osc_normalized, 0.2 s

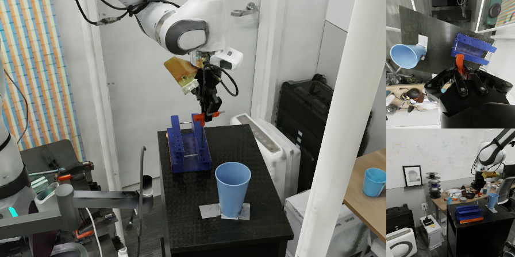R 547 36 191, 0 0 -100, 1 100 0, 18. Camera 113 -890 884, 32 75 -59, 92 -40 -1

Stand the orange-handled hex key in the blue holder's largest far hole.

[0.003, -0.002, -0.037, 0.000, 0.000, 0.000, 1.00]
